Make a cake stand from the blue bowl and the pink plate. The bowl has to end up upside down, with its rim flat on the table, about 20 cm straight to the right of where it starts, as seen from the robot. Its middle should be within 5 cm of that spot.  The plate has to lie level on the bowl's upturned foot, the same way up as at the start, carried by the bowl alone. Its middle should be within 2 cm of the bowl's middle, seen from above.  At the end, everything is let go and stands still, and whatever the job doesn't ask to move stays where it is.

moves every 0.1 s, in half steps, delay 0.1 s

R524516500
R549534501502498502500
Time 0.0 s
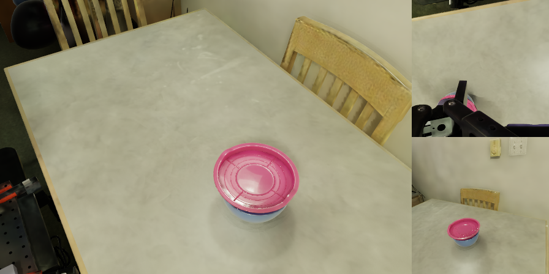C547 R429558371509598482464520591088e341502297

R587560503505496503492
R619578500505494503492
R639590498505492505489
R647596498505490505500
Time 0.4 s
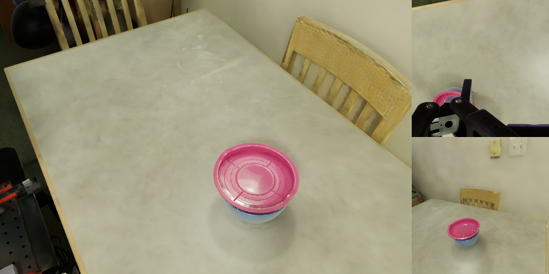C547 R441567372508599485463517591079e348499301

R648598500507490505491
R648596502507490505495
R648594502507490505491
R648590504505488505495
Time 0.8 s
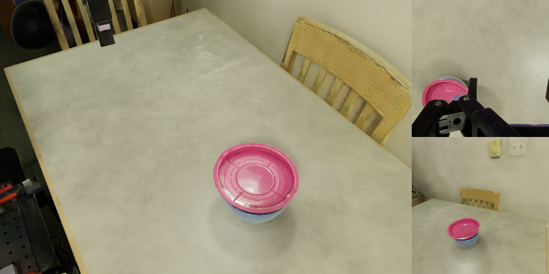C547 R462583372506599490459512591069e363494309

R652588506505488503490
R655586507505488503495
R659588509505490503491
R659588509505490505495
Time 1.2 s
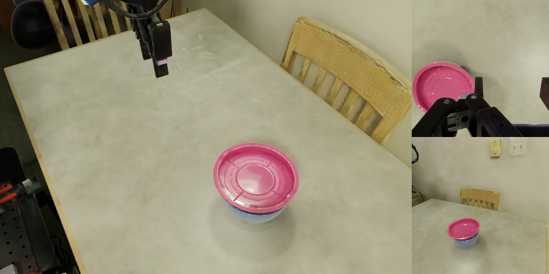C547 R481597372504600493456508589059e381494318

R661590508507490505490
R661592508507488505495
R659596511509490505491
R656598515509490505495
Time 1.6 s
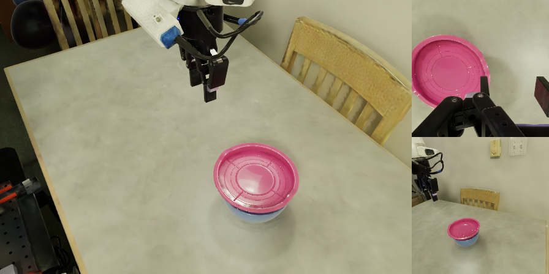C547 R502611372502600495452505587049e401499326

R638608516509492505493
R620618517509492503500
R587608513507494503500
R558594512506496501500
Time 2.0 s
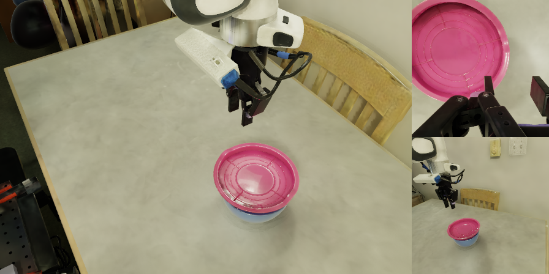C547 R517628373500600497449502586042e418508331

R538556511
R526522510
R519498507
R517488506
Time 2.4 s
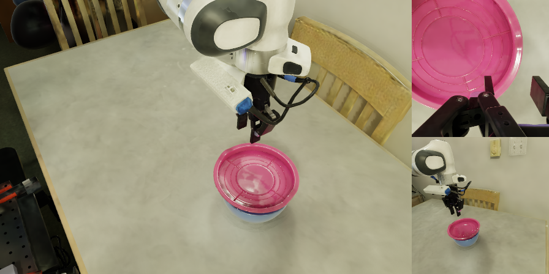C547 R520636374499600498449501586042e425513333

R515488504
R510492501
R506498497
hold
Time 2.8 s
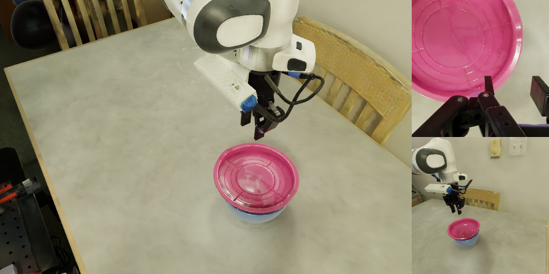C547 R522635374500600500448500586042e425513333

hold
hold
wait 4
R475518498
R455532497
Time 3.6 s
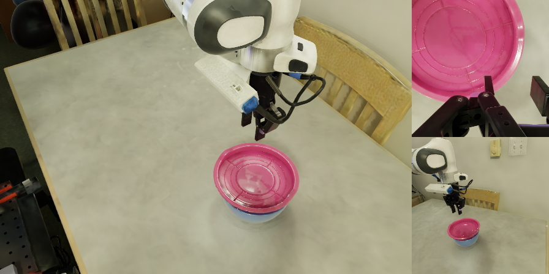C547 R522635374500600500448500585042e425513333

R455530497
R449534497
R453528499
R453526499
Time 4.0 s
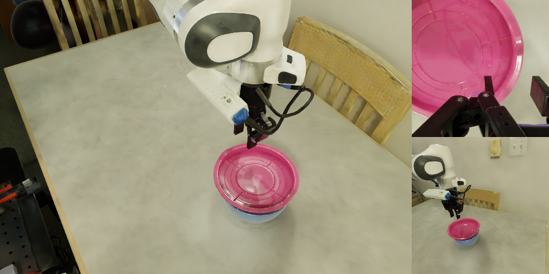C547 R517642373499600500448500585042e425513333

R464514499
R472512500
R480512501
R482512503
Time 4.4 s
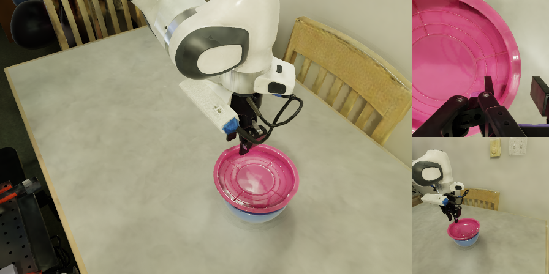C547 R515645373499600500447500585042e425513333

R484514504
R486516504
R489518506
R491520505
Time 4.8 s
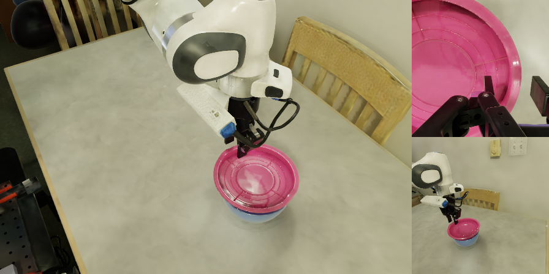C547 R514647372499600500447500585042e426514333

R491516505
R491512505
R493506505
R493502505498502498460
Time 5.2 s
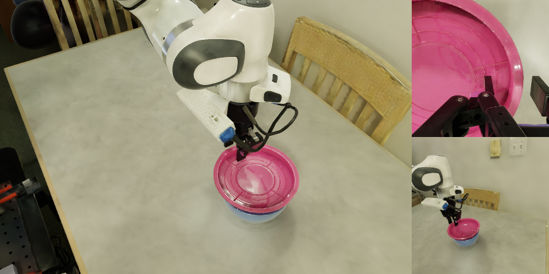C547 R514650372499600500447499585042e427515334

R493498505498502498460
R493498505498502498461
R492498503498502498471
R494498501498502498480
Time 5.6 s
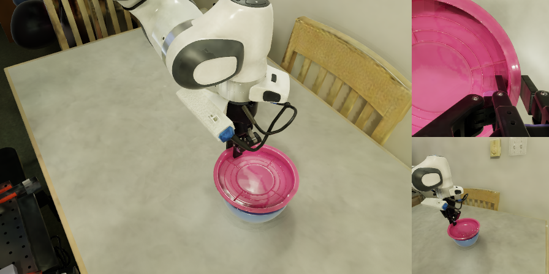C547 R513650373500600500447499585012e427515334

R495498497498502500488
R497498494498500500488
R497498494498500500488
R497498494
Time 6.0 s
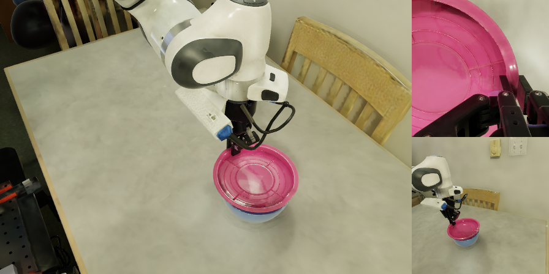C547 R513650374500600500448500585012e426515334

R497498494
R497496496
R497496496
R499496496
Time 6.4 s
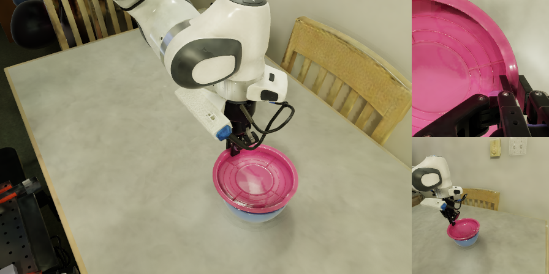C547 R513650373500600500448500585012e426514334

R500496498
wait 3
R500486500
R500474500
R495460521
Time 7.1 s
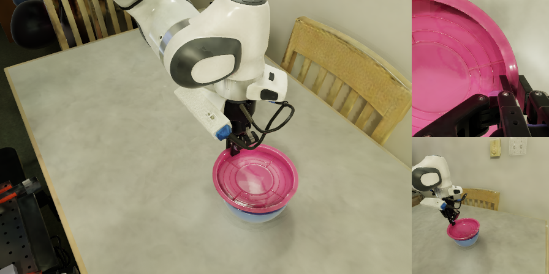C547 R513649373501600500448501585012e425514334

R490448540
R479460588
R473476629
R468494665
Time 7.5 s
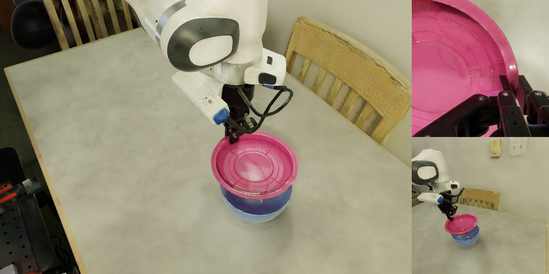C547 R511643379501600500448501585012e423512335

R470506678
R478526677
R485542672
R496578638
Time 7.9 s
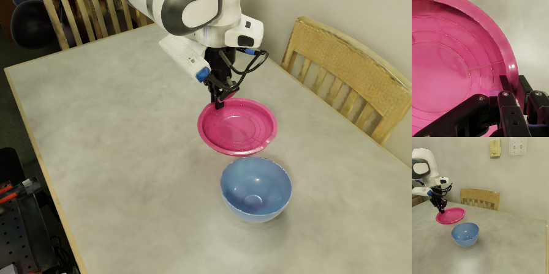C547 R503641407502600500447501585012e422516344

R504606607
R513628571
R518636550
R522614539
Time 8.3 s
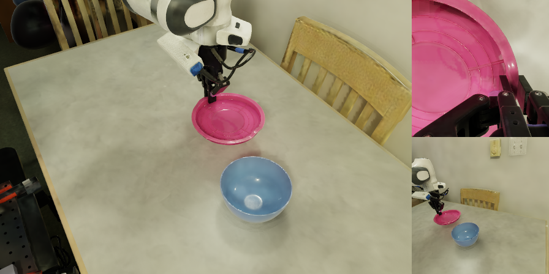C547 R501655418500600498447501585012e426524352

R521588533
R521562529
R518546528
R518532526
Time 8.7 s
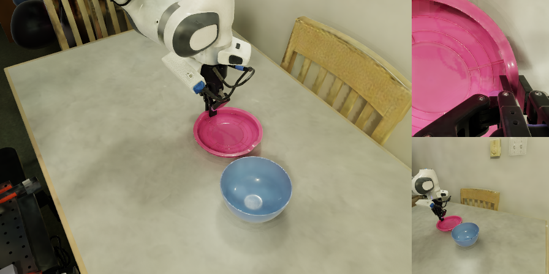C547 R501665419499600498448501585012e430531356

R516524524
R513520522
R513518520
R511520519504500497530
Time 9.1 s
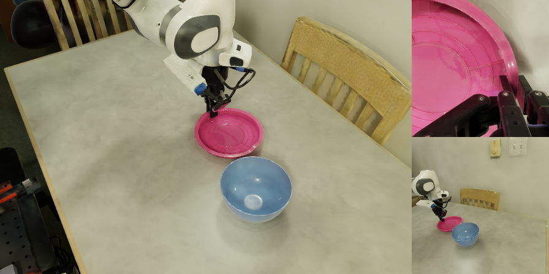C547 R502666420499600498448501585012e431533356

R511518517504500499530
R506516511502500500530
R503508508502500500521
R501502504502500500512
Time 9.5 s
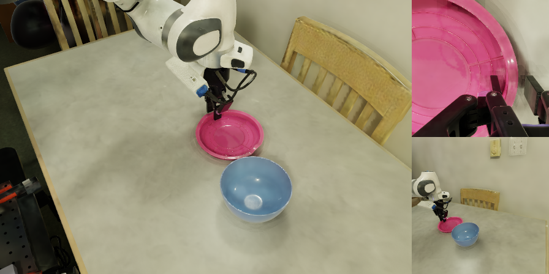C547 R504668422500600499448501585038e431535357

hold
R498496500
R498496498
R497496496
R497496496
R497496496
R497496496
R497496496
R497496496
R497496496
R495496497
R495496497
R495498497
R495498497
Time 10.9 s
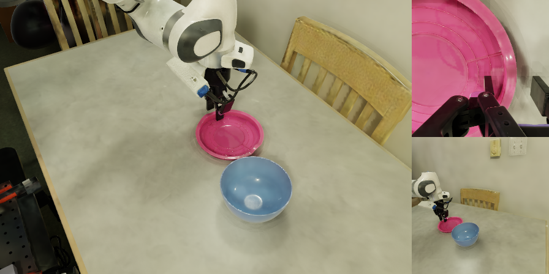C547 R504668422500600500448500585042e432535357

R495500497
R495500497
hold
hold
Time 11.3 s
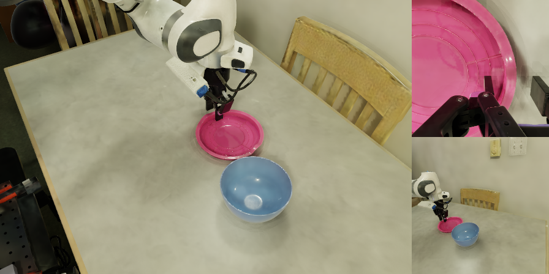C547 R503668422500600500448500585042e432535357

hold
hold
hold
R502472500
R502442498
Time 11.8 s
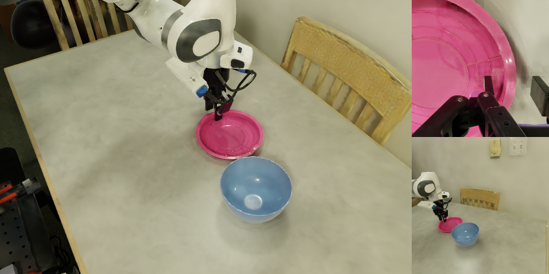C547 R503668422500600500448500585042e431533356

R514418474510492497500
R524404444517484493500
R538404405529472490500
R549410378538464486500
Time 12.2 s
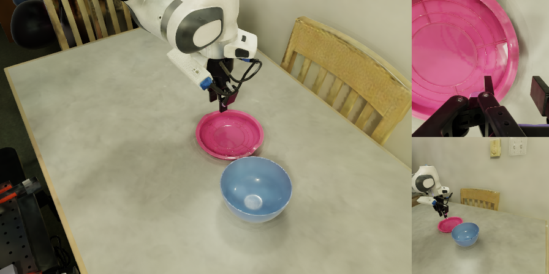C547 R507657419504600506445497583042e430528350

R552420361544458483500
R553428355546456481500
R555444354546456481500
R560456358545456479500
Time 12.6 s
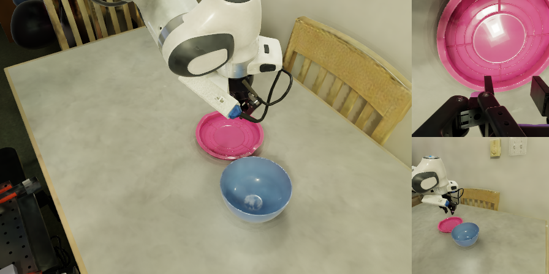C547 R518644396508595532428484567042e432518326

R567476363547458479500
R573492368547458477500
R580508375549460479500
R583518380552458480500
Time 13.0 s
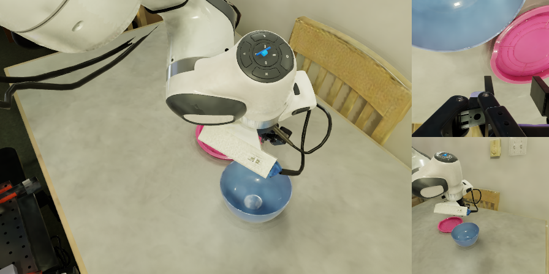C547 R525640374509587549415481550042e433518303

R591518389554460482500
R600514394556462482500
R593510415550468484500
R583510435542474486500
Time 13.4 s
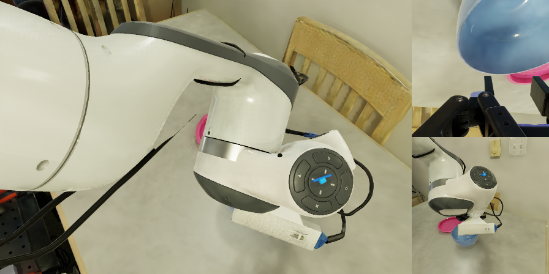C547 R535643352503573568406479526042e436531281

R562510469531482489500
R546508493519488493500
R531506505512492496500
R521504507508494497500
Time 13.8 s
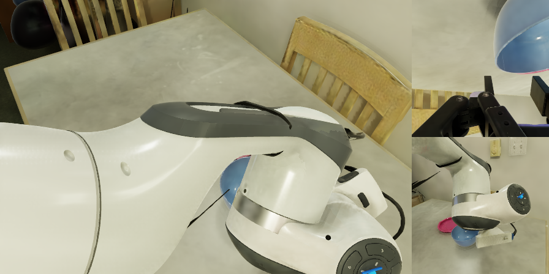C547 R540643347502565576404480519042e438541274

R519506503506494497500
R516508500506496499500
R518510497
R516510496
